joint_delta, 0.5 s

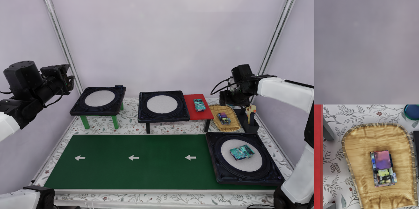R joints 11 97 80 -36 8 10, 444 -333 189, 62 -2 -78, -3 -100 0, 73. L joints -9 57 56 -1 -5 -91, 359 354 405, 100 -7 -1, 1 0 100, 41. Camera -200 -4 667, 80 3 -60, 2 -100 -2

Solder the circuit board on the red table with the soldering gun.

R378443414574421392499 L500500500500500500499
